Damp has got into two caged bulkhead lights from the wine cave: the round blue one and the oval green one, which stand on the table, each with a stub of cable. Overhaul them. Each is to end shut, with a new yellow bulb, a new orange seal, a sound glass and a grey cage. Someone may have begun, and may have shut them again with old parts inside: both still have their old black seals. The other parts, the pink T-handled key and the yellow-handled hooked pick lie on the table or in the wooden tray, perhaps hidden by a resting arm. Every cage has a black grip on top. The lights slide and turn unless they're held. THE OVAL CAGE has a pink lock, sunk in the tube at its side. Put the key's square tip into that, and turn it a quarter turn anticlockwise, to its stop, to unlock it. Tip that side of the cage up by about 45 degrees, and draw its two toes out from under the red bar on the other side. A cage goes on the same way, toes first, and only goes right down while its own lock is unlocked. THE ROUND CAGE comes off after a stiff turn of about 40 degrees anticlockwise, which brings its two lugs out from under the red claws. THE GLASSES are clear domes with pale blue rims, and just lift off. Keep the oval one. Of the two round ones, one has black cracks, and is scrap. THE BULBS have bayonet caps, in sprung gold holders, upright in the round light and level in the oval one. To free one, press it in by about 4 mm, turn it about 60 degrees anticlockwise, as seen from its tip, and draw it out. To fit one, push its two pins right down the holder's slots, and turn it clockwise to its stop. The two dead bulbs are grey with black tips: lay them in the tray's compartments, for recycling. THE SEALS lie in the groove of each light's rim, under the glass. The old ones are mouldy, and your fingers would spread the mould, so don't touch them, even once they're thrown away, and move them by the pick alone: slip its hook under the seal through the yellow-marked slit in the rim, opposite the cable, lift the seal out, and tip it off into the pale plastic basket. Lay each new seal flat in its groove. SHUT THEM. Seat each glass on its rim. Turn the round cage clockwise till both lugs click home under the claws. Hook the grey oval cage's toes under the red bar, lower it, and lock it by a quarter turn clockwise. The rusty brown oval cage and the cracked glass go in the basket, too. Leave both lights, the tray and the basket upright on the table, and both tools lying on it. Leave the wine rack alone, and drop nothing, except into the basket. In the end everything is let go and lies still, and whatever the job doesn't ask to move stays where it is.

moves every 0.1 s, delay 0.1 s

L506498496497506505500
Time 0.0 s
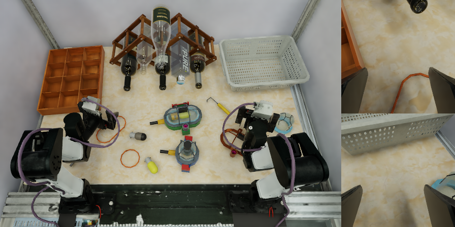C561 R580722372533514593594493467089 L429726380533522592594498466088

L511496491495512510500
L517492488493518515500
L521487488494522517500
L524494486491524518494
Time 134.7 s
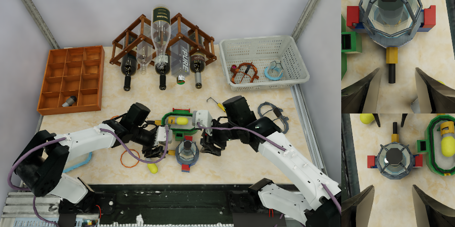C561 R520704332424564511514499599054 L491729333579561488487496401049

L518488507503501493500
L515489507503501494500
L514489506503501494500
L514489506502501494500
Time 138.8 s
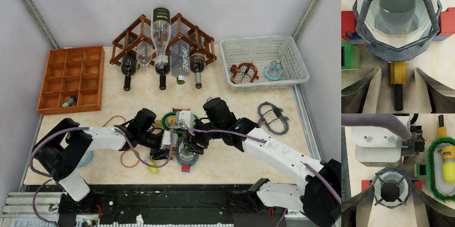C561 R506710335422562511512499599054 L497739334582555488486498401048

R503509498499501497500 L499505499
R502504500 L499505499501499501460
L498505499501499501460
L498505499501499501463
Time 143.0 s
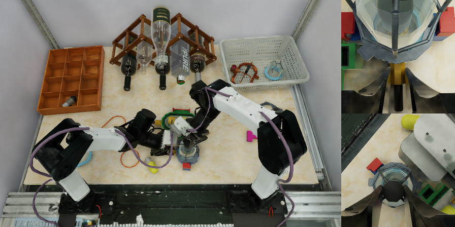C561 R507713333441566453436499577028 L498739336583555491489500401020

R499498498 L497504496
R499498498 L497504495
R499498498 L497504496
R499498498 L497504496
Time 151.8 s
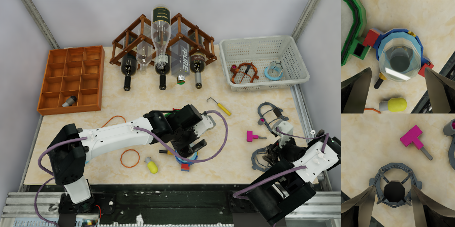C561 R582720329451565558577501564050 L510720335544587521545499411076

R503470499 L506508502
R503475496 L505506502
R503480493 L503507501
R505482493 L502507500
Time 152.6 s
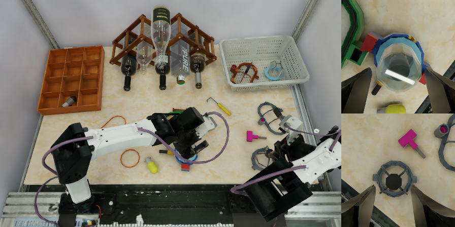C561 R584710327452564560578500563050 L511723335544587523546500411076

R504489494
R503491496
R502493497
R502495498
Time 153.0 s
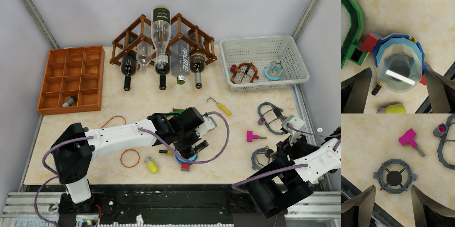C561 R585708326452564560578500563050 L511723335543587523547500412076

R502495498
R502495498
R502496499
R501498499
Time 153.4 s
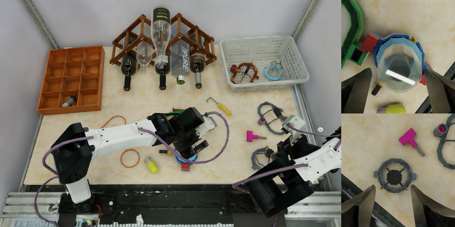C561 R585707326452565559577500564050 L511723335543587523547500412076

hold
hold
hold
hold
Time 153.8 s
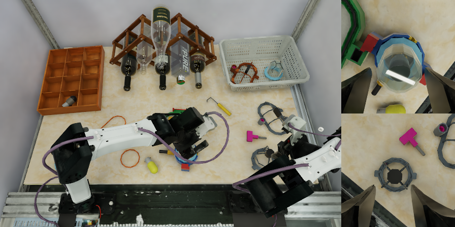C561 R585707326451565559577500564050 L511723335543587523547500412076

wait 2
L500499500500500500460
L500498500500500500460
L500499500500500500460
L500499500501500500460
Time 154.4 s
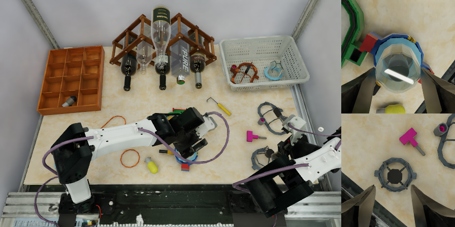C561 R585707326451565559577500564050 L512723335544587523547499412063

L500499500501500500460
L500499500500500500460
L500490501
L500481500
L500464500
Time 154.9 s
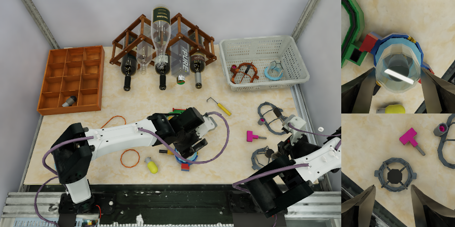C561 R585707326451565559577500564050 L512722335544587523547500412063

L500451500
L500443500
L498441499
L494459497
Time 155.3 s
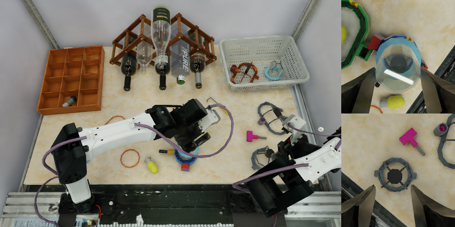C561 R585707326451565559577500564050 L513710336544587523547500412063

L492476495
L490492494
L492495495
L496493497
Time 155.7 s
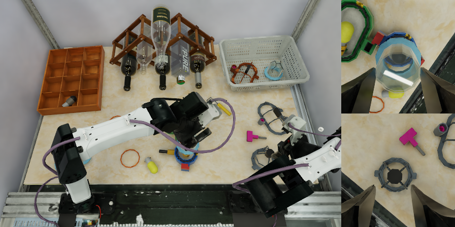C561 R585707326451565559577500564050 L513704336543587523547500412063

L498492498
L499491499
L500491499
L501492500
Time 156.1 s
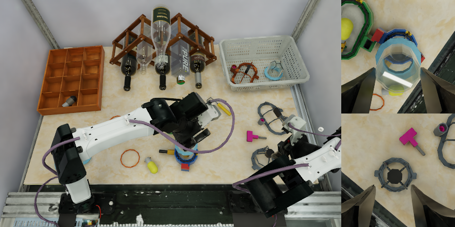C561 R585707326451565559577500564050 L511704335542588522547500412063

L502494500
L502497500
L502499500
hold
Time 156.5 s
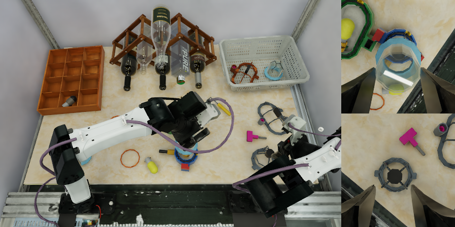C561 R585707326451565559577500564050 L511702335543587523547500412063

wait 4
L486501504
L472501508
L465501509
L457503512
L457506512
L454511509499503502490
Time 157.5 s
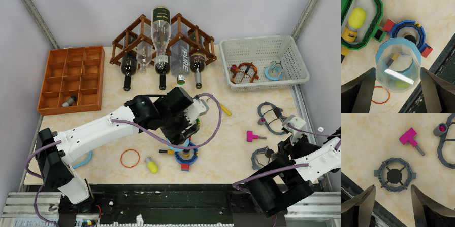C561 R585707326451565559577500564050 L502699338544586525549500413063

L467512506499503502490
L468510506499504501490
L466510506499504501490
L457513506498504502490
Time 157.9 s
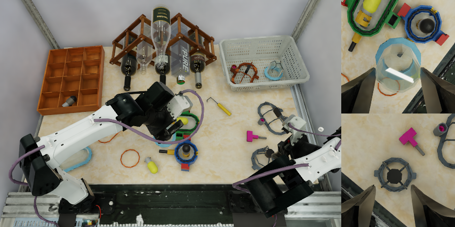C561 R585707326451565559577500564050 L490699341544586526549501413063

L465511506498503502490
L466510504498504501490
L465513502496505502490
L456516502495505502490
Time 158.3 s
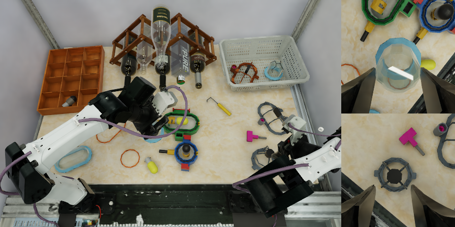C561 R585707326451565559577500564050 L480698345544585528550503413063

L465515501496504503490
L465514500496505502490
L465514498495506502490
L457516500494505502490
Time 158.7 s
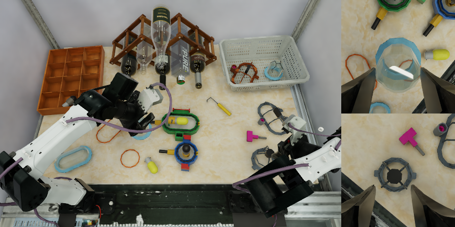C561 R585707326451565559577500564050 L468698348544585529550504414063

L465515499494504502490
L468515496494506502490
L467515496494507501490
L460515497494506500490
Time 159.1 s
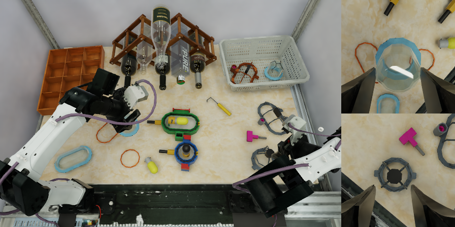C561 R585707326451565559577500564050 L457698352543585530551505414063

L467515496494505500490
L470515495494506500490
L471515495493507499490
L463514497493506499490
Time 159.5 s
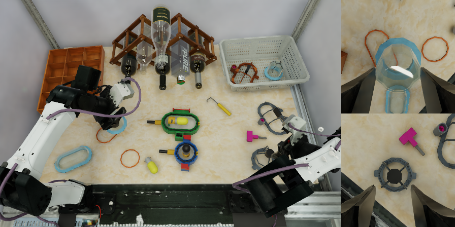C561 R585707326451565559577500564050 L445698355542586530551506414063

L471514497493505499490
L474514498493507498490
L474513500494508497490
L466513504494506496490
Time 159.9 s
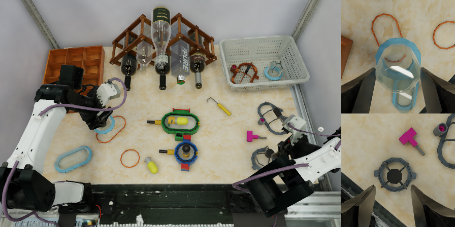C561 R585707326451565559577500564050 L433700356540587529551506414063

L474512502495505497490
L477515501495506496490
L476517501495507495490
L468518503495506495490
